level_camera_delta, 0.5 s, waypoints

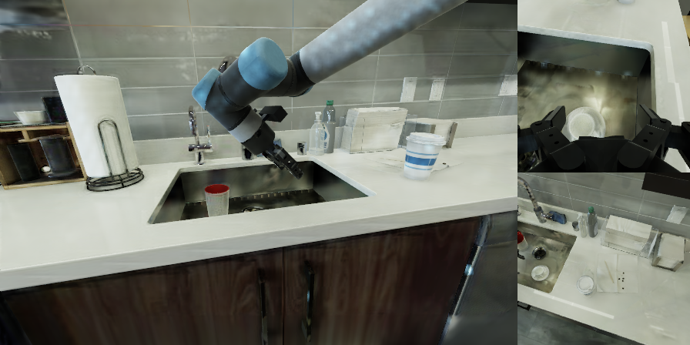R 77 180 526, 64 74 23, 36 -2 -93, 85. Camera 239, -1 33 94, 100 4 0

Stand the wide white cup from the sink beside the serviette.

R476640539512519466490
